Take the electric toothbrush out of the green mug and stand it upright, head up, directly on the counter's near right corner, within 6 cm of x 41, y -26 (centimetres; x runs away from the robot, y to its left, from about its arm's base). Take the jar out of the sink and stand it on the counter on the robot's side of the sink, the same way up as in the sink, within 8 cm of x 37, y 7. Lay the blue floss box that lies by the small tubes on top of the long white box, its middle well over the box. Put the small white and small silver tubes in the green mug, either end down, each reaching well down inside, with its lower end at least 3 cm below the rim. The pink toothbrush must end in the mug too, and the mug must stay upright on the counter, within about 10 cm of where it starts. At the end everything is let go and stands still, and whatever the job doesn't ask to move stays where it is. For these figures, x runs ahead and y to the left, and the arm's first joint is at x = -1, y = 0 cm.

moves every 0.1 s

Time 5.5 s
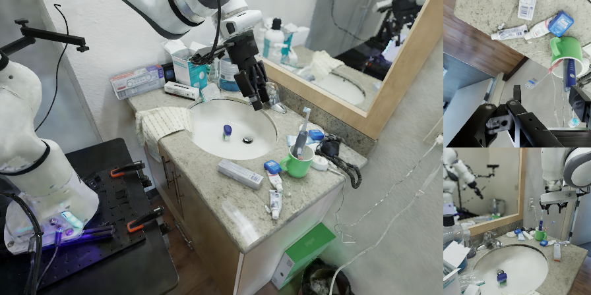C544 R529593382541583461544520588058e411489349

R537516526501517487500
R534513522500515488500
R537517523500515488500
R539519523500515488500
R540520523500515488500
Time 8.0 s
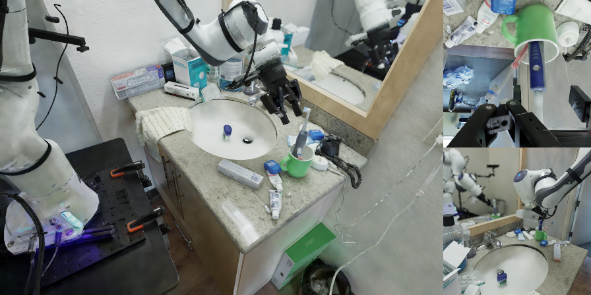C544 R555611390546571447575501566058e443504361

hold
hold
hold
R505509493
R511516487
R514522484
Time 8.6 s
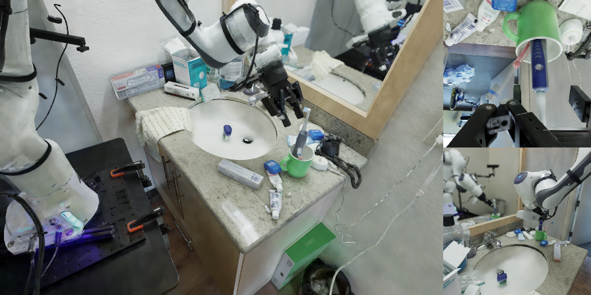C544 R557612388546570445576501565058e444504361

R512520489
R512519493
R512516495
R512514495
R511513495503499499500
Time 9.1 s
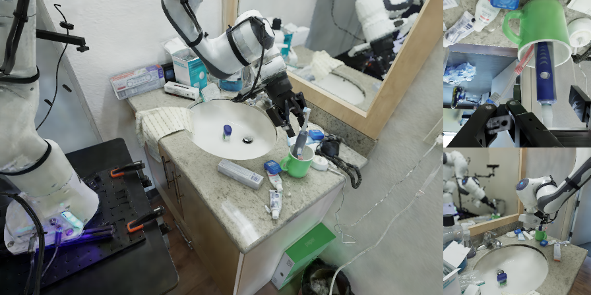C544 R560618383546569444576502565058e448507362

R510513496503499499500
R509512497503499500500
R508512498503498500500
R508511498503498500500
R508510498503498500500
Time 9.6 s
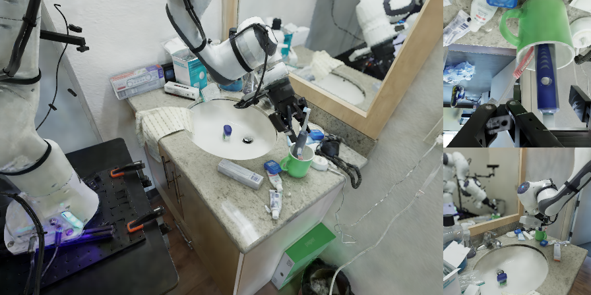C544 R562620381546569444576502565058e449509362

R506508499503499500500
R505506500503499501500
R504505501503499501500
R503504502503499501500
R503504501503499501460
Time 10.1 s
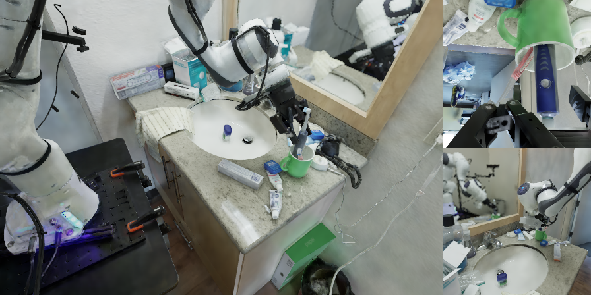C544 R563621381546569444576502565057e450509362

R502504501503499501460
R502503501503499501460
R501503501502499501460
R499502502502499501466
R498501502501499501475
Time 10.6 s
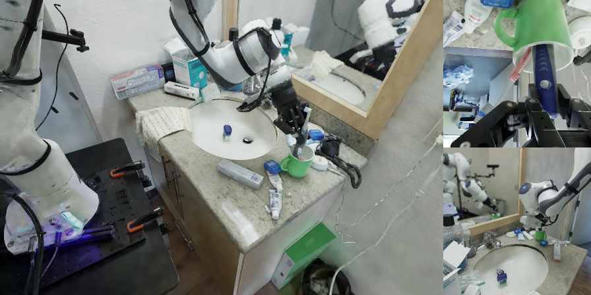C544 R564622381546570446576500565026e451510361

R498501502501499501475
R498501502500499501475
R498501502
R498501502
R498501501
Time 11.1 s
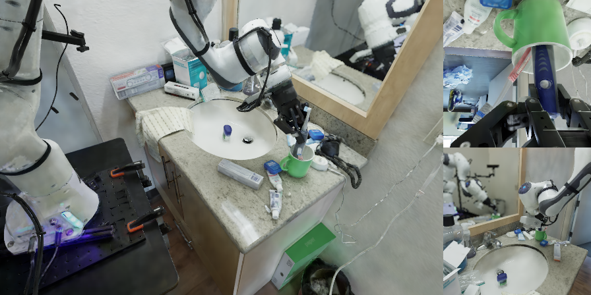C544 R564622381547570446575500566026e451509361

R498501501
R498501500
R498501500
R498501500
R498501500
R498501499
R498501499
R498501499
R498501499
R498488499
R498475499
R498462499
R499449498
R499441496
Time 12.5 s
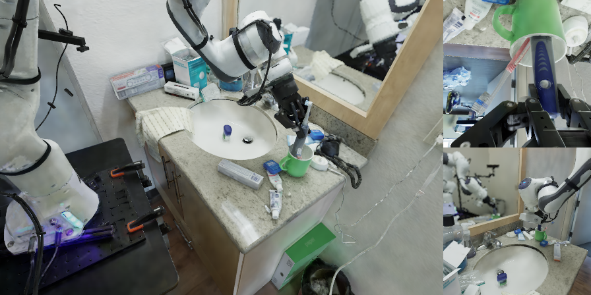C544 R564617383546572448575500567026e448507360

R498437494
R497438492
R496440492498502499490
R496454491498502499490
R497468491498502499490
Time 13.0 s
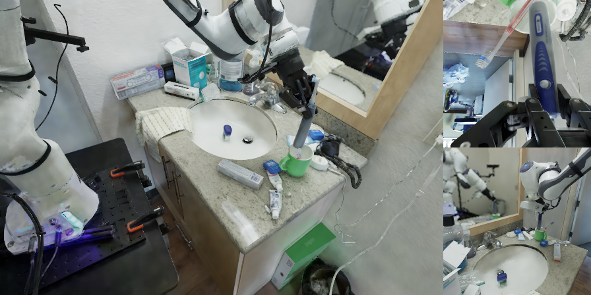C544 R564600384548572449574499567026e442502358

R497480491497502500490
R496486491497502500490
R497488491497502500490
R497487492498503500490
R498487494
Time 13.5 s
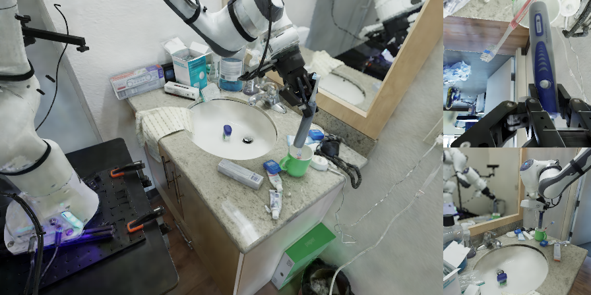C544 R563598382547571447575500566026e441501358

R499489496
R500492498
R501497500
hold
R502502501
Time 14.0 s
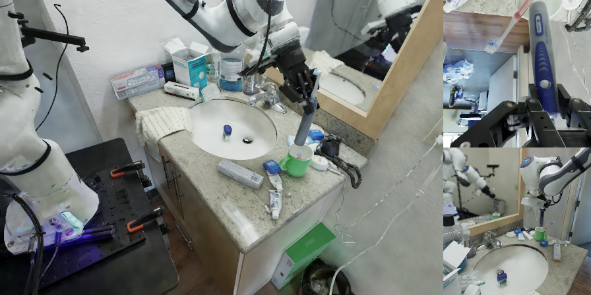C544 R563595381546571446575500566026e439500357

R502502501
R502502501
R502502501
R502502501
R502502501
R502502501
R502502501
R502502501
R502501501
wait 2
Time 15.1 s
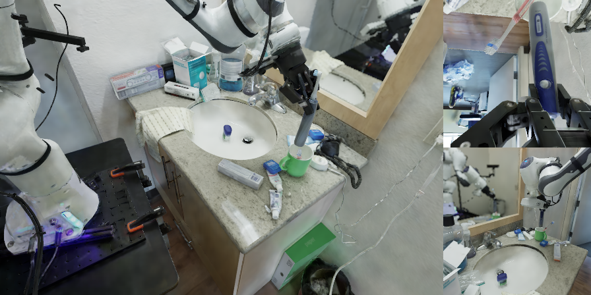C544 R563596381546571446576500566026e440501357

hold
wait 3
R485496502
R471492504
R465490504
R454495497
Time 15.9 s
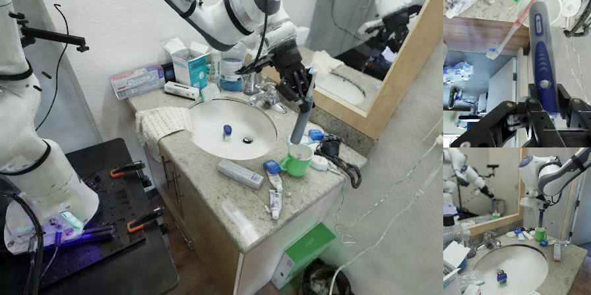C544 R560596384546571447575501566026e438500357

R448501489
R443508482
R443512476
R445514473
R447514471501500496490
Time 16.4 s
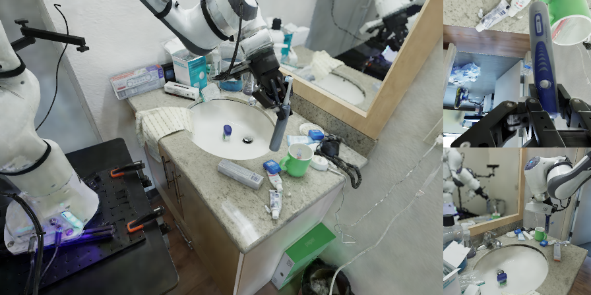C544 R544600379543572445576504565026e429495355

R459509475501499496490
R463508471501499495490
R465508468501499495490
R463511463501499495490
R469508469502499496490
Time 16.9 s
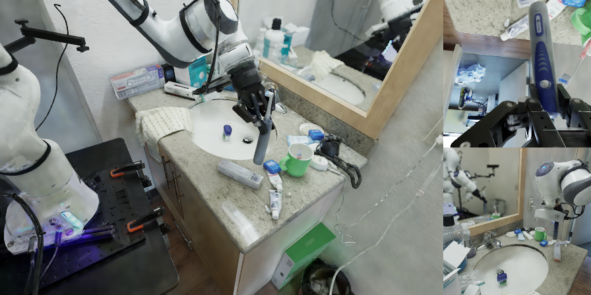C544 R532605370543571445576504565026e421492351

R469509467502498496490
R469509465502498496490
R467511461502498496490
R465514458502499496490
R465515457502499496490
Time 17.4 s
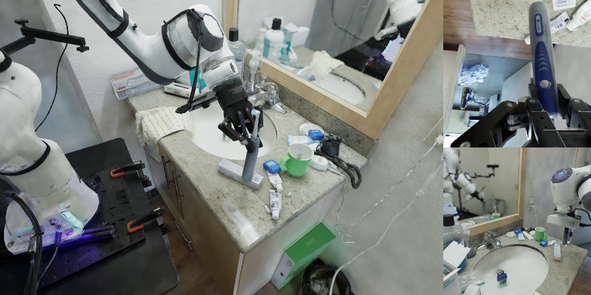C544 R523610357543571444576505565026e414490348

R467515460502499496490
R472512468502499496490
R477515476503499496490
R482516484503499496490
R485518488503499497490
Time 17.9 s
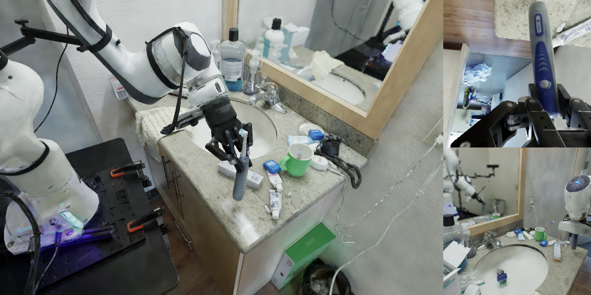C544 R517616347544570444576504565026e411489345

R487517490503499497490
R489517492503499498490
R490516494503499498490
R491517495503499498490
R492517496503499498490
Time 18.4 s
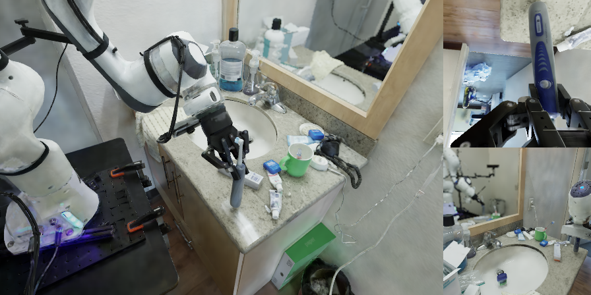C544 R515619344545569444576504565026e411489345

R492517495503499498490
R492516496503499499490
R492513497503499499490
R492511499503499499490
R493509500504499498490
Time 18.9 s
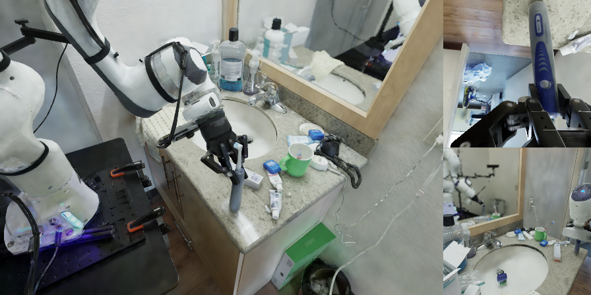C544 R515621343545569444576504565026e413489345

R493508500504499498490
R493508500503499499490
R492508499503500499490
R493506499
R495504500
